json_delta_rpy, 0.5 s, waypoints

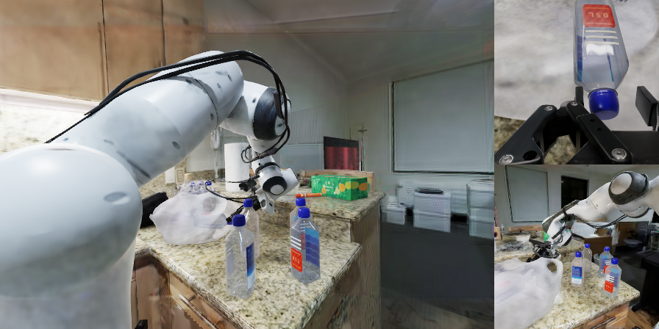R 611 321 47, -31 77 -55, 93 37 0, 56. Camera -48 -280 319, 80 60 -4, 60 -80 -4

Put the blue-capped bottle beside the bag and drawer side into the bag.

{"arm": {"position": {"x": -49.4, "y": -94.6, "z": 98.4}, "rotation": {"roll": -27.7, "pitch": -16.1, "yaw": 10.0}}}
